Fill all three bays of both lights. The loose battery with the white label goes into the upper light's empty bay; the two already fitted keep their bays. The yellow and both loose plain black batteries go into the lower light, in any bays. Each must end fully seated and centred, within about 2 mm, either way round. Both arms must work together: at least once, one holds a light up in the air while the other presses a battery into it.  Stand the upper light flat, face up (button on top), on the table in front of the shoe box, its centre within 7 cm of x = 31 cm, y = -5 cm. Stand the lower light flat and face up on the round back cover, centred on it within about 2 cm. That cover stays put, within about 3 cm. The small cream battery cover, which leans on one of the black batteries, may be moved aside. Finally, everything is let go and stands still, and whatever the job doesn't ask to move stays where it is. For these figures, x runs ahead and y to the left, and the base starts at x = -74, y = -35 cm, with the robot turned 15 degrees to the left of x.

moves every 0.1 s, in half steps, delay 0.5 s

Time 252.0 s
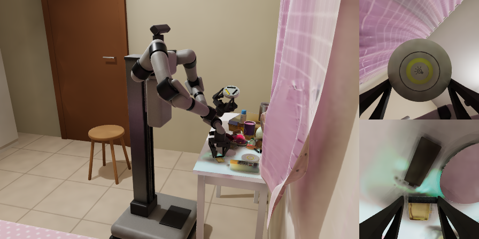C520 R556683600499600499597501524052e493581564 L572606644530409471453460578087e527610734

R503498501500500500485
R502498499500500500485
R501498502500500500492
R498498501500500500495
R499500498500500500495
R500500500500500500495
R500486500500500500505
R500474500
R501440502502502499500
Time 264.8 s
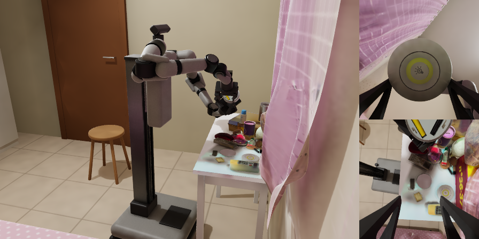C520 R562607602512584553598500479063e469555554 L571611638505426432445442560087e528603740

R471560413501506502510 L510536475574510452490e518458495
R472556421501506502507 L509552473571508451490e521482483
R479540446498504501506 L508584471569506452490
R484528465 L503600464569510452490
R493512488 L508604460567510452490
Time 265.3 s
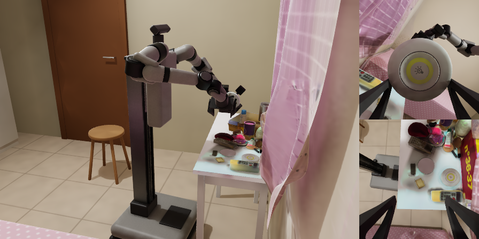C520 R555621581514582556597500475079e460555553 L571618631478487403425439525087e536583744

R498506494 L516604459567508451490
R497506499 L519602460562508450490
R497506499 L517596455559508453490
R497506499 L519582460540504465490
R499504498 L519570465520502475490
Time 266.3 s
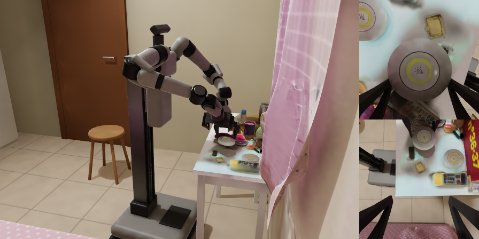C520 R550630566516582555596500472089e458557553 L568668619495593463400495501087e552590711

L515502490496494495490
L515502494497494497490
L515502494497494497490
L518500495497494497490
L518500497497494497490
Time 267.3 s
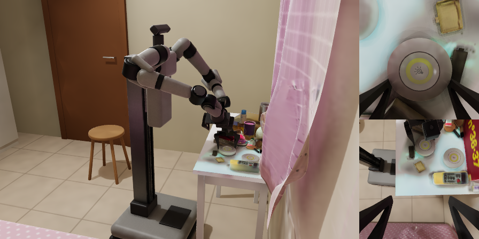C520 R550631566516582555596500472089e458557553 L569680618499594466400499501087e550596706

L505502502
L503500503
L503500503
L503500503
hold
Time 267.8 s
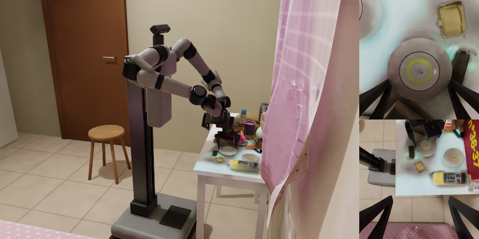C520 R550630566516582555596500472089e458557553 L570680617500593464400499499087e550597706

L501500502500500500514
hold
hold
hold
L504494499
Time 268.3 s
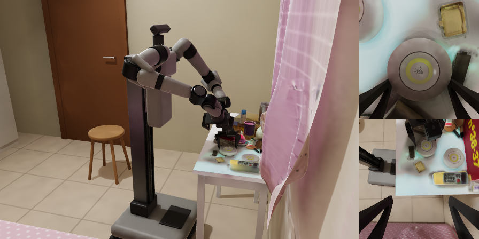C520 R550630565516582555596500472089e458557553 L570680617500593464400500499087e550598706

L503494497
L501496502
L500496506
L500496511
L498492511
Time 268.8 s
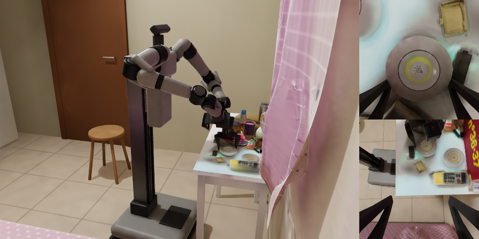C520 R550630565516582555596500472089e458557553 L570680617500594465400500499089e550598706

L498482511
L498476511
L497464514
L497454514
L500434522
L502418527
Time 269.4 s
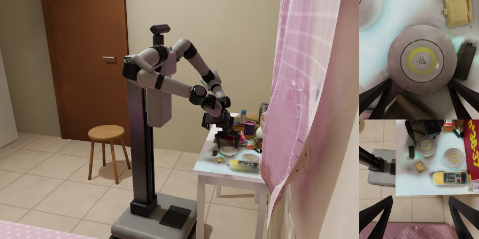C520 R550630565516582555596500472089e458557553 L571680621501594466400500498089e550596709

L506408528
L509410529
L503430525
L501448519
L499472509
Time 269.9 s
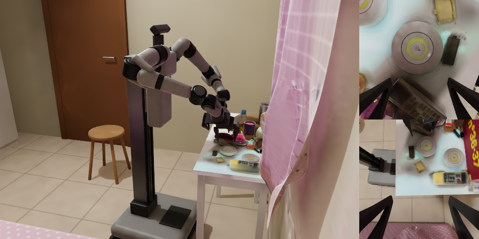C520 R550630565516582555596500472089e458557553 L569670626499594465400499499089e550591715

L498488501
L497494497
L497496497
L497496497
L499494496
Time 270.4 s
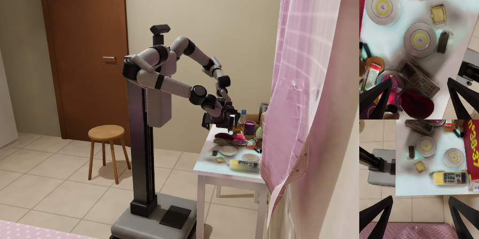C520 R550630565516582555596500472089e458557553 L571653632500594465400500499089e551581722

L499494496
L499496496
L499496496
hold
hold
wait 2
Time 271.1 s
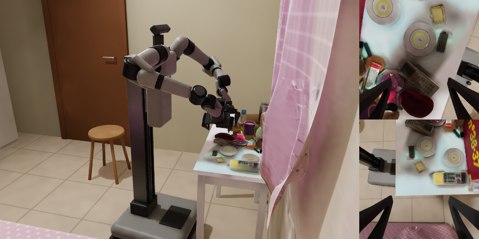C520 R550630565516582555596500472089e458557553 L570653632500594465400500499089e551580723

hold
hold
hold
hold
hold
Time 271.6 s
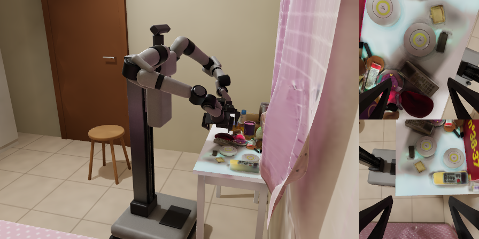C520 R550630565516582555596500472089e458557553 L570652632500594465400500499089e551580723

hold
hold
hold
hold
hold
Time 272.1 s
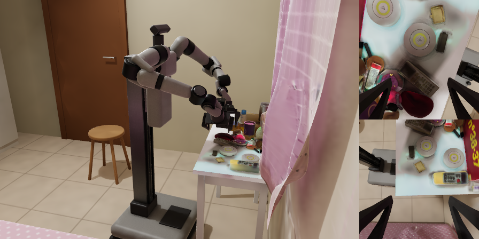C520 R550630565516582555596500472089e458557553 L570652632500594465400500499089e551580723

done
